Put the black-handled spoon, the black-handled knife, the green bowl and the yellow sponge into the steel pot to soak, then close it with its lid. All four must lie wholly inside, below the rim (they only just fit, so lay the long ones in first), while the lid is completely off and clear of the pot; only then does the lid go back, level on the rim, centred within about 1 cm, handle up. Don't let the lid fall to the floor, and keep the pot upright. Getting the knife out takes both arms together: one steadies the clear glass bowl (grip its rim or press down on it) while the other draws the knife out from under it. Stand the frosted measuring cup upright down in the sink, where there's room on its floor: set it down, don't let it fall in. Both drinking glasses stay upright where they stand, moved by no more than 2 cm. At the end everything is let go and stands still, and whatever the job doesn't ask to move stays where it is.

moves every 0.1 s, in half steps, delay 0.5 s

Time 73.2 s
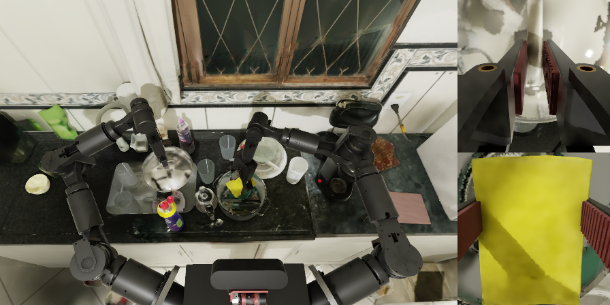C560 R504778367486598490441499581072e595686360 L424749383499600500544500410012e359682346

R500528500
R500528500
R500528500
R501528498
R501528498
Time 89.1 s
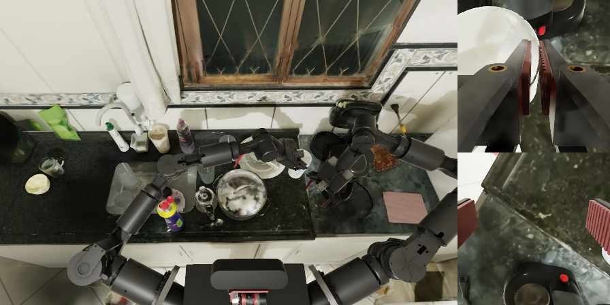C560 R581751344486599491442500581084e669666329 L578753381561579509506508400006e447684345

hold
L493498502e495498503
L477490508496498501500e480496511
L456478516492496500500e460494523
L433464522487496496500e434490532
L410452527485496495500e411488540
L388440531485494495500e394488541
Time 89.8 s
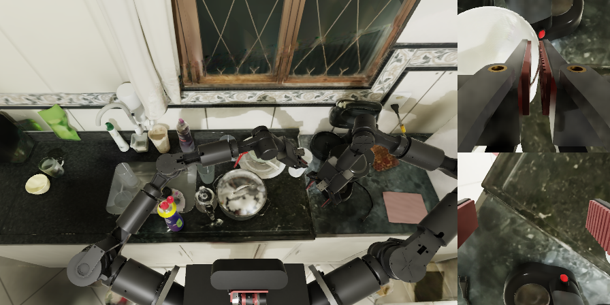C560 R581751344486599491442500581084e669666329 L577751382561579510506508400006e445682346

L371428528483494495500e374490537
L352418527485494493500e360492529
L336410524488494492500e344496520
L320408517492494491500e334498505
L310410508496494493500e328502488
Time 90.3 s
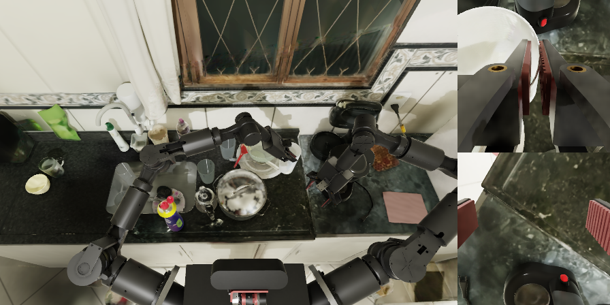C560 R581751344486599491442500581084e669666329 L559741386562578503509496401006e427680352

L300414499502494494500e329504470
L298424490505492497500e334508455
L299438480510490501500e343510438
L307450469514490502500e355512425
L319462465515490505500e368512417
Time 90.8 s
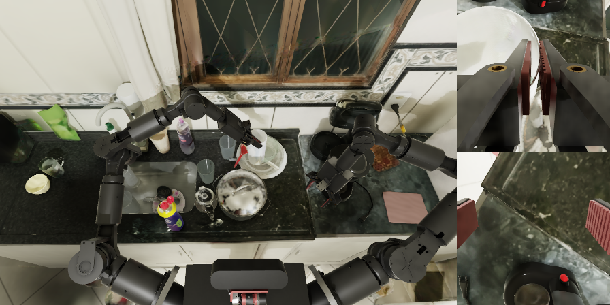C560 R581751344486599491442500581084e669666329 L516719390566575498513486402006e390679355

L334476463514488508500e388512414
L353486462514486510500e406512416
L375492463514488510500e423512423
L401496468512490508500e441510432
L428500476508492507500e459508448
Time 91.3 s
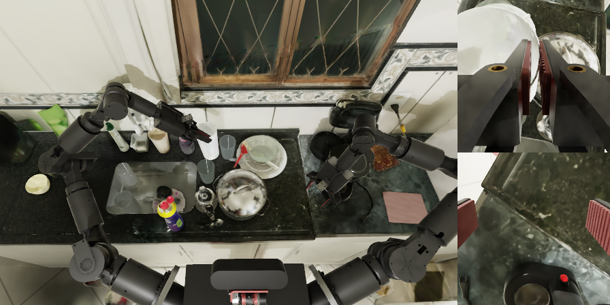C560 R581751344486599491442500581084e669666329 L467704383566575509520495402006e353681342

L457502485503494503500e478504470
L483500495e491502487
L496500499
hold
hold
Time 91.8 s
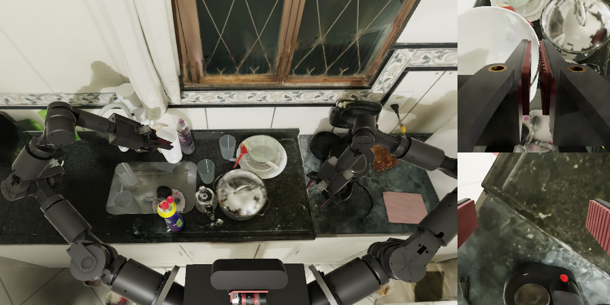C560 R581751344486599491442500581084e669666329 L438702374558578523529507405006e335683325

hold
L503506505e501500502
L509522517500502500500e503504505
L519548533498506499500e502510507
L526574545496506499500e502516507
L526600554494506498500e500522506
L522626559495506496500e499530504
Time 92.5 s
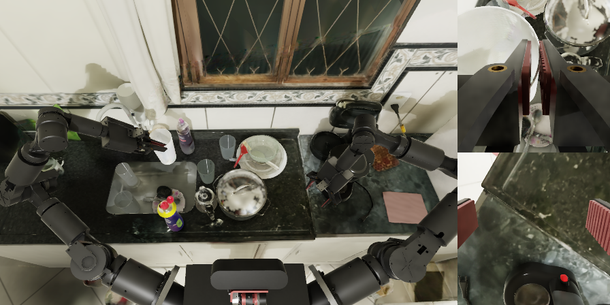C560 R581751344486599491442500581084e669666329 L436703374558578524530507405006e332684322

L513650560495504496500e496536501
L503670553494504498500e494538498
L491682543e493540494
L476690530498500501500e491542489
L466688515e488542484
